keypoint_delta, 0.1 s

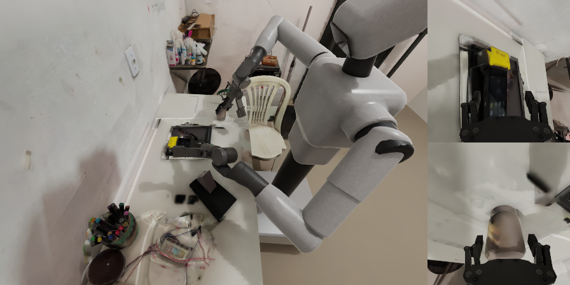R 53 660 819, -31 93 22, -80 -13 -59, 72. L -123 619 520, -63 49 61, 8 -74 67, 72. Camera 721, 0 76 65, 100 0 0

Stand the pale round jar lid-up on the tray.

R499506502469495476533506524 L500500500500497503500503497
